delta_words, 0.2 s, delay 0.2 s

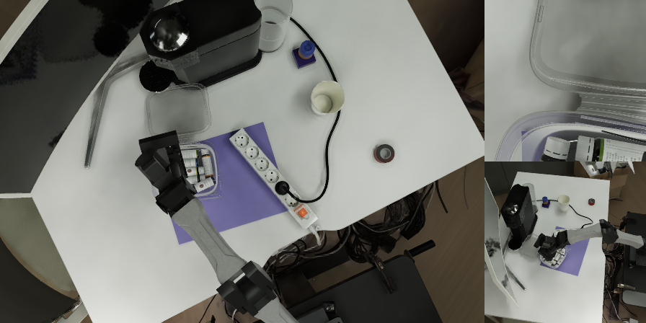R -197 1252 60, -22 84 50, 96 9 27, 34. Camera 1303, 0 100 6, 100 0 0

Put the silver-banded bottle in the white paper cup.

R left 6 down 4 away 9 tipaway 1 tipleft 1 open 1
